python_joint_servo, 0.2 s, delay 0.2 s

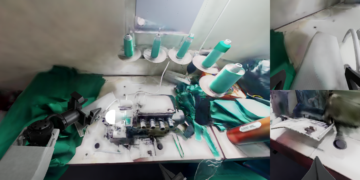R joints 29 -8 18 106 5 -6 9, 402 -24 34, 82 46 -35, 49 -87 0, 0. L joints 6 29 -4 -87 12 26 37, 659 302 141, 71 -49 -50, -57 -82 -1, 89. Camera 426 116 619, 56 -5 -83, -2 -100 4
right.servo_j([0.500, -0.136, 0.306, 1.842, 0.093, -0.107, 0.157])
right.gripper.move(0.000)
left.servo_j([0.099, 0.512, -0.075, -1.526, 0.201, 0.455, 0.642])
left.gripper.move(0.089)

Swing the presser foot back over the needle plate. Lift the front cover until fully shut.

right.servo_j([0.452, -0.140, 0.392, 1.775, 0.081, -0.080, 0.052])
left.servo_j([0.081, 0.489, -0.083, -1.556, 0.189, 0.464, 0.617])
